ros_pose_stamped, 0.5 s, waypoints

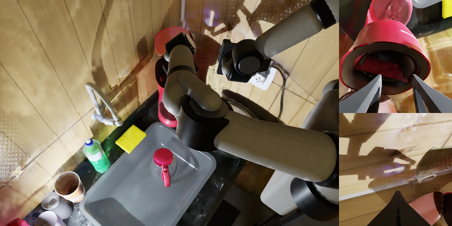R 353 -156 519, 55 -80 -25, -7 25 -96, 0. L 472 -42 385, 35 -13 -93, 38 93 1, 38. Camera 114 440 1064, 35 -43 -83, -78 -62 0
right_pose: {position: {x: 0.3534, y: -0.1556, z: 0.5190}, orientation: {x: -0.202, y: 0.764, z: -0.577, w: 0.206}}
right_gripper: {position: 0.0000}
left_pose: {position: {x: 0.4716, y: -0.0417, z: 0.3851}, orientation: {x: 0.190, y: 0.963, z: -0.030, w: 0.188}}
left_gripper: {position: 0.0380}

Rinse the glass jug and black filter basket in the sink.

right_pose: {position: {x: 0.3534, y: -0.1557, z: 0.5188}, orientation: {x: -0.203, y: 0.764, z: -0.577, w: 0.206}}
left_pose: {position: {x: 0.4774, y: -0.0517, z: 0.3882}, orientation: {x: 0.190, y: 0.963, z: -0.034, w: 0.190}}
left_gripper: {position: 0.0389}
